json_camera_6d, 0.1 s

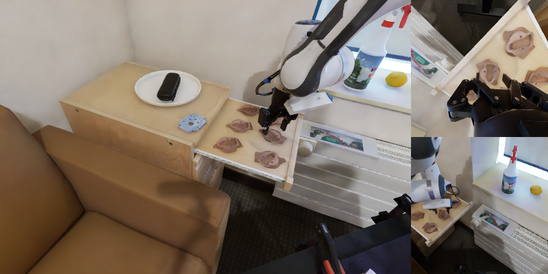R 235 -23 781, -6 75 66, -94 19 -30, 70. Camera 492, 5 -73 -68
{"arm": {"position": [0.235, -0.023, 0.781], "rotation": [0.348, 0.639, -0.686, -0.935, 0.187, -0.300], "gripper": 0.070}}

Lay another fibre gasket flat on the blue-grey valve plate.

{"arm": {"position": [0.232, -0.018, 0.786], "rotation": [0.349, 0.641, -0.684, -0.935, 0.187, -0.301], "gripper": 0.071}}
